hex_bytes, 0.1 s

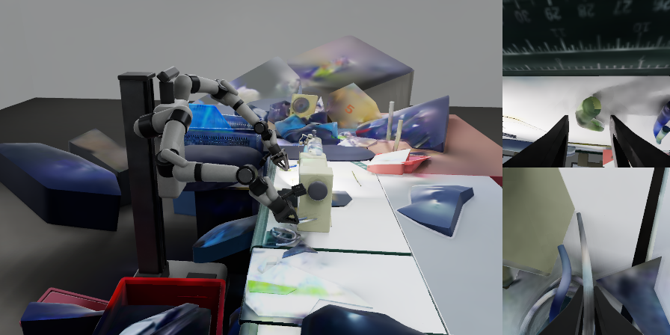R 155 703 1384, 65 71 25, 20 16 -97, 9. L 179 772 2103, 54 81 -22, 26 9 96, 34. Camera 788, 0 34 94, 100 0 0

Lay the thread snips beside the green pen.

78879675880D8147EEFFF7F68027D27FF8097F89EE
